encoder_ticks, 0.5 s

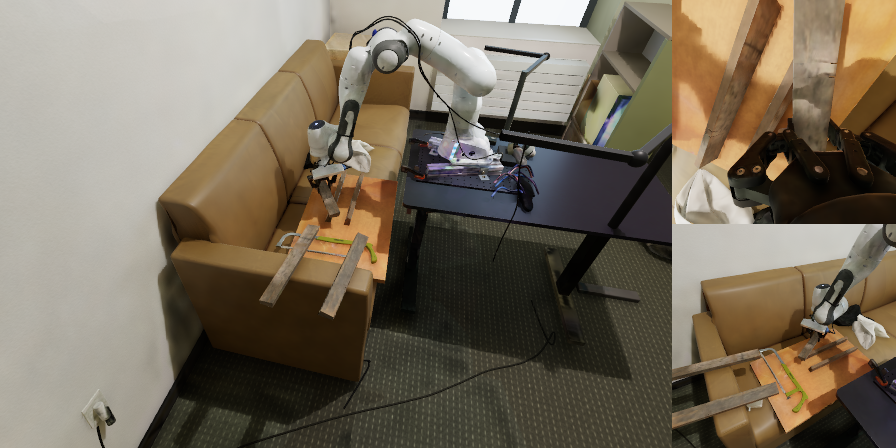R joints 11 63 -1 -104 -6 164 74, 545 93 131, -5 -5 -100, 86 51 -7, 49. Camera 151 1418 1197, 18 -71 -68, -97 -25 0
2175,2769,2037,861,1982,3915,2889,49

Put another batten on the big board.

2180,2701,2022,732,1858,3988,2693,35
